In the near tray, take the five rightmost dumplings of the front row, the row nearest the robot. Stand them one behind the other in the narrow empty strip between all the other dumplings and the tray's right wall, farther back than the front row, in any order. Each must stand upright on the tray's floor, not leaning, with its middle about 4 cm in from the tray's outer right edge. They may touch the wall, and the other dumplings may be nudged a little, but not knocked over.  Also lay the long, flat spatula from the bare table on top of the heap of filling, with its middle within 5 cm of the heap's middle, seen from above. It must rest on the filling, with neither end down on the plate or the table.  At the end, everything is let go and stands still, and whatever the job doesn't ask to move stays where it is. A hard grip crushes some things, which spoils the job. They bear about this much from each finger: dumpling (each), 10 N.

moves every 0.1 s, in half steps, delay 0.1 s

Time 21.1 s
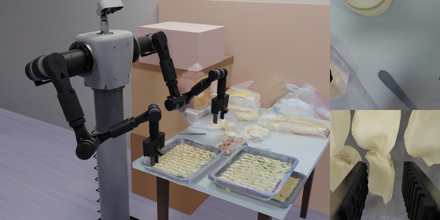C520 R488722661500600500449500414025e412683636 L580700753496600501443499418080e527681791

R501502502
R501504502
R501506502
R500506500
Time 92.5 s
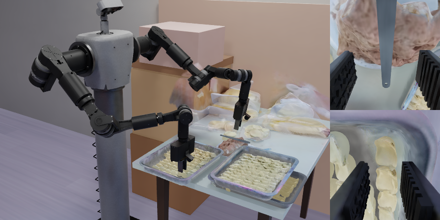C520 R521711625499600499440499420023e438648605 L598690702489599505459500409044e563634772

hold
hold
hold
hold
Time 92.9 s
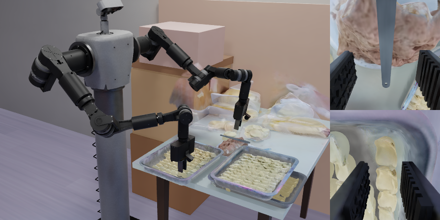C520 R521711625499600499440499420023e438648605 L598690702489599505459500409044e563634772

hold
hold
hold
hold
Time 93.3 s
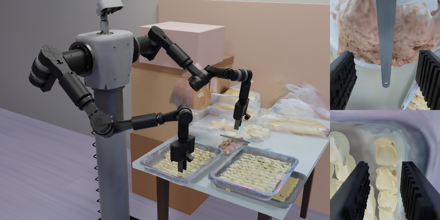C520 R521711625499600499440499420023e438648605 L598690702489599505459500409044e563634772

hold
hold
hold
hold
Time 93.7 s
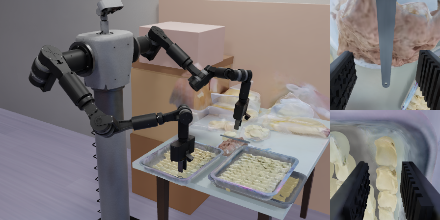C520 R521711625499600499440499420023e438648605 L598690702489599505459500409044e563634772

done
